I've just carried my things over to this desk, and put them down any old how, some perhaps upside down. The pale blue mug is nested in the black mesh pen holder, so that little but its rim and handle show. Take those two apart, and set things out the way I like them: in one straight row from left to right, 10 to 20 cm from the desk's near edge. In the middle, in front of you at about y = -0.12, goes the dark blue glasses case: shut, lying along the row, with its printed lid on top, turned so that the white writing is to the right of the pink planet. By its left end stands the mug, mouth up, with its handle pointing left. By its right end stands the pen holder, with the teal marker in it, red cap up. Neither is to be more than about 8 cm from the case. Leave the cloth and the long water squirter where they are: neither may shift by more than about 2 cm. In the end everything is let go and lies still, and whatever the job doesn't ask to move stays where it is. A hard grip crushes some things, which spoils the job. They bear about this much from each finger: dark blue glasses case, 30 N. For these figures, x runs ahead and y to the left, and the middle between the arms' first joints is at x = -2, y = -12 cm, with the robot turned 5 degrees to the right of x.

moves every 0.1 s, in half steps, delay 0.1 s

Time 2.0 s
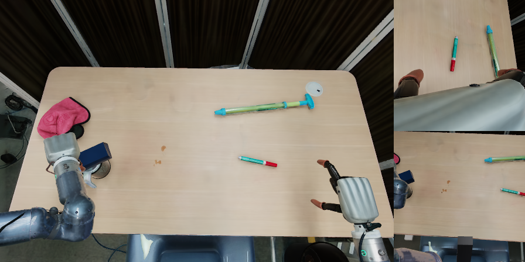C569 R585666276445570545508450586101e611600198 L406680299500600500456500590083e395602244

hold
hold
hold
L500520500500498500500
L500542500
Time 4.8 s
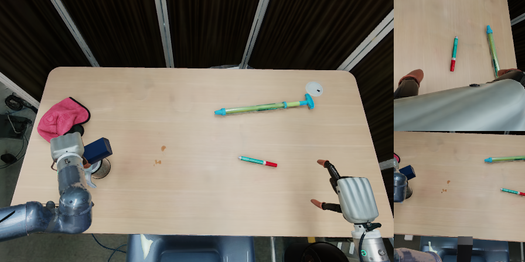C569 R585666276445570545508450586101e611600198 L411683299511599495454510588054e395601244

L540472509488500466490
L540470509488500466490
L538472508488498466490
L537472510488498466490
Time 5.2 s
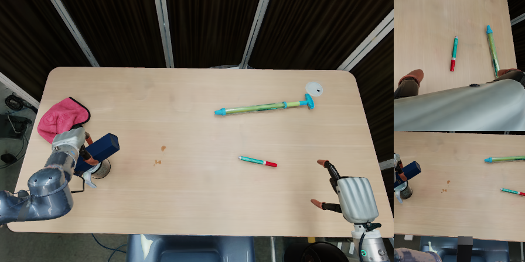C569 R585666276445570545508450586101e611600198 L420677300538591484460532586054e390591241

L537472510488498466490
L538472511490496465490
L538472511490496465490
L538472511490498465490
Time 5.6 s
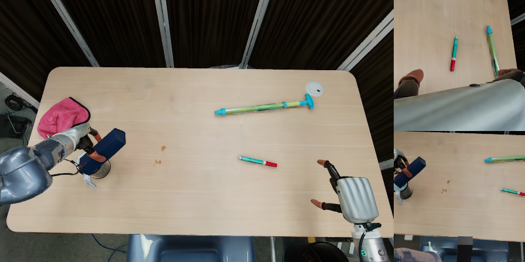C569 R585666276445570545508450586101e611600198 L428673301556579477468547582054e387586238

L540472512490498465490
L540474512487496465490
L537476510487496468490
L528484509494496477490
